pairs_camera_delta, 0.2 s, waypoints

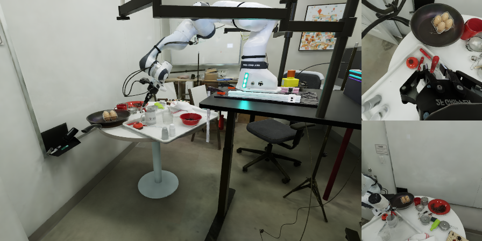R -262 -107 1245, -53 81 27, -5 -34 94, 40. Camera 473, -1 -94 -35

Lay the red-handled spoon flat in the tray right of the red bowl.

position x=-2 y=+4 z=+3 rotation rx=+0.2 ry=-0.4 rz=+0.1 grip=-1
